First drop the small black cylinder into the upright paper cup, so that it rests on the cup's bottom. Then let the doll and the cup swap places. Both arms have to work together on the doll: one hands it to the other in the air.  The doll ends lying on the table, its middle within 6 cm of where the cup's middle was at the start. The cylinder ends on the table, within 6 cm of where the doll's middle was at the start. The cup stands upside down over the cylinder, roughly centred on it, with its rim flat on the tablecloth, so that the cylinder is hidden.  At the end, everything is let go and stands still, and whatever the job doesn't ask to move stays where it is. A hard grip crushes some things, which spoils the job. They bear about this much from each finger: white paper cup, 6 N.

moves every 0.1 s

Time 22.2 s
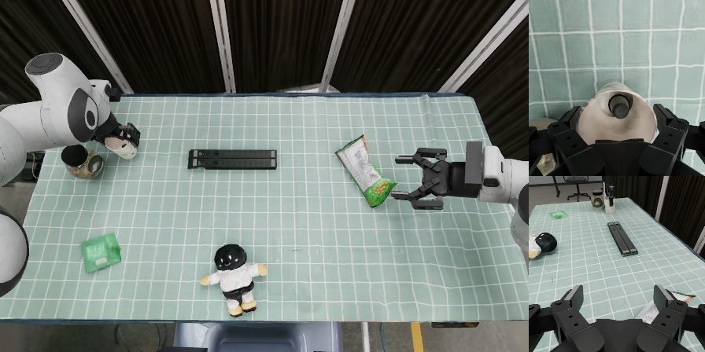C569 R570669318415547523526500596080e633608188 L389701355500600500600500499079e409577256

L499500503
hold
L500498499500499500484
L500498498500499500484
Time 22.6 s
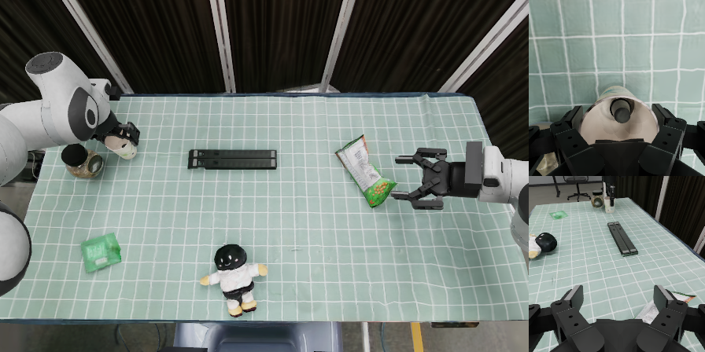C569 R570669318415547523526500596080e633608188 L389701356500600500600500499071e409577256

L501499498500499500487
L501499498
L501499497
L501499497
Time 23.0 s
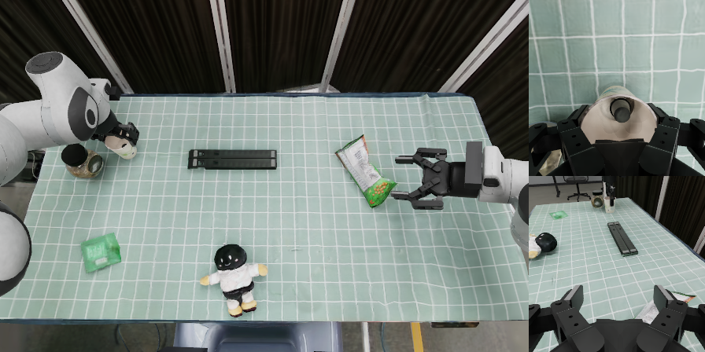C569 R570669318415547523526500596080e633608188 L389701356500600500600500500063e409577256

L501499497
L501499497
L501499497
L501499497
L501499497
L501484497499500497500
L502469497498500495500
L511459494497500492500
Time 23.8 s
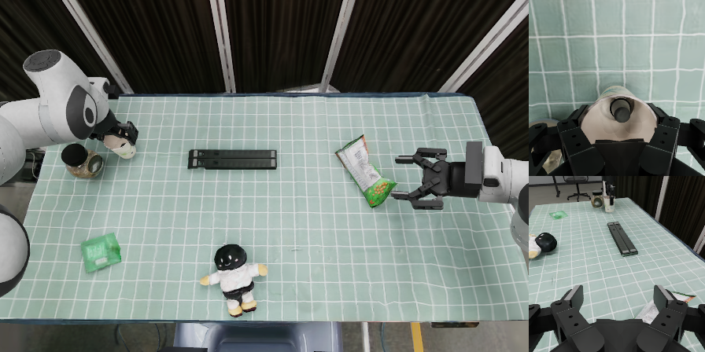C569 R570669318415547523526500596080e633608188 L389699355500600499600500501063e410576255

L521453491497500489500
L533459489497501486500
L542467486497502483500
L548477482496503483500
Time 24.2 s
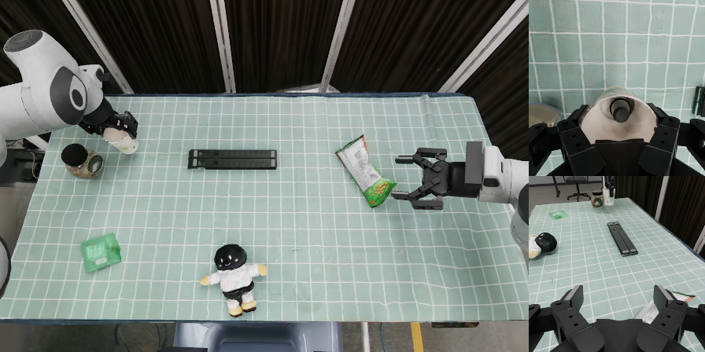C569 R570669318415547523526500596080e633608188 L397687354510599497600490503063e411571251

L550483479496503483500
L550485478497503484500
L551485478497502484500
L550483478497502484500
